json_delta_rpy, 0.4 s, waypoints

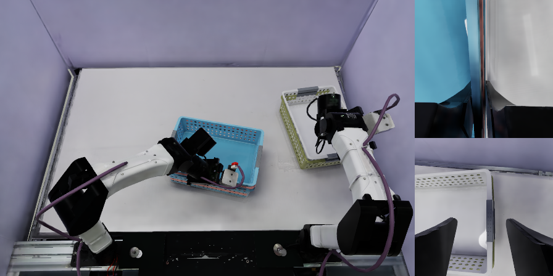R 280 -430 197, 22 -79 -57, -98 -15 -16, 67. L 203 -2 82, -3 -52 -86, -96 24 -11, 8. Camera -156 8 963, 51 -1 -86, -2 -100 1

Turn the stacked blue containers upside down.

{"right": {"grip": 0.80}, "left": {"position": {"x": 32.2, "y": -1.7, "z": 56.7}, "rotation": {"roll": -3.3, "pitch": 2.2, "yaw": 19.0}, "grip": 0.00}}
